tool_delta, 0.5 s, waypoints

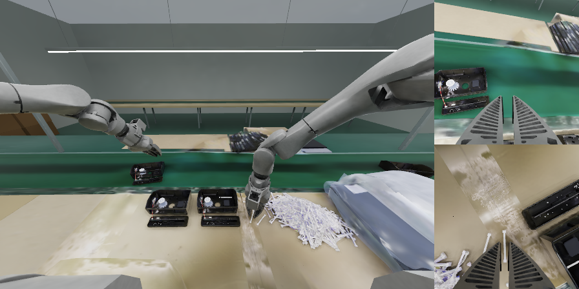R 167 570 377, -1 100 0, -88 0 48, 14. L -333 368 596, 15 81 57, 98 -17 -3, 19. Base. Camera 595, 0 46 89, 100 0 0

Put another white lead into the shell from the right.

R500501509500500500501 L500500500500500500501 B500500500
